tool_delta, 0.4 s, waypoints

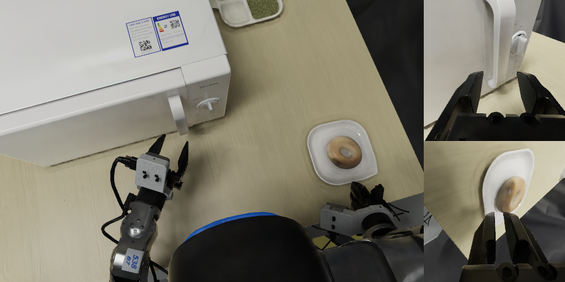R 298 646 63, 4 74 67, -14 -66 74, 11. L -72 568 140, 29 24 93, 95 -1 -30, 42. Camera 708, 0 97 25, 100 0 0

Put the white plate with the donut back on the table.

R502500499500500502499 L498499498500499500501
